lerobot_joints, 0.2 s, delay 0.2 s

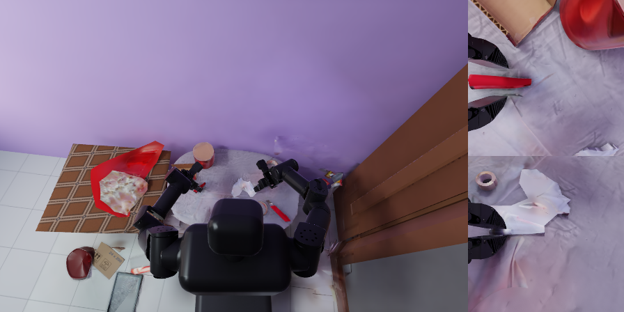R joints -56 -29 79 -60 -74 57 13, 442 -145 17, -2 38 -93, 48 -81 -34, 9. L joints -28 32 -39 -81 3 61 -45, 452 219 19, 11 -31 -94, -71 -69 14, 43. Camera -89 12 1426, 48 -1 -88, 0 -100 1
{"right_j1.pos": -56.1, "right_j2.pos": -29.4, "right_j3.pos": 79.0, "right_j4.pos": -60.2, "right_j5.pos": -73.7, "right_j6.pos": 56.9, "right_j7.pos": 13.1, "right_grip.pos": 9, "left_j1.pos": -28.0, "left_j2.pos": 31.7, "left_j3.pos": -38.9, "left_j4.pos": -81.3, "left_j5.pos": 3.2, "left_j6.pos": 61.4, "left_j7.pos": -44.9, "left_grip.pos": 45}

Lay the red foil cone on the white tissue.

{"right_j1.pos": -56.1, "right_j2.pos": -29.4, "right_j3.pos": 79.0, "right_j4.pos": -60.2, "right_j5.pos": -73.7, "right_j6.pos": 56.9, "right_j7.pos": 13.1, "right_grip.pos": 0, "left_j1.pos": -28.2, "left_j2.pos": 31.1, "left_j3.pos": -39.0, "left_j4.pos": -79.7, "left_j5.pos": 2.9, "left_j6.pos": 60.3, "left_j7.pos": -44.7, "left_grip.pos": 45}
